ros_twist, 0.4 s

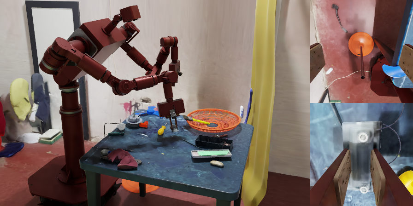R 476 -26 68, 21 -7 -98, -85 -51 -15, 18. L 343 419 180, 2 -1 -100, 4 -100 1, 74. Camera 960 -1679 830, -32 88 -34, 94 34 0

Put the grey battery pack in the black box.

right_twist: {linear: {x: 0.065, y: 0.033, z: 0.015}, angular: {x: 0.11, y: -0.08, z: 0.50}}
right_gripper: {position: 0.003}
left_twist: {linear: {x: 0.000, y: 0.000, z: 0.000}, angular: {x: 0.00, y: 0.00, z: 0.00}}
left_gripper: {position: 0.074}
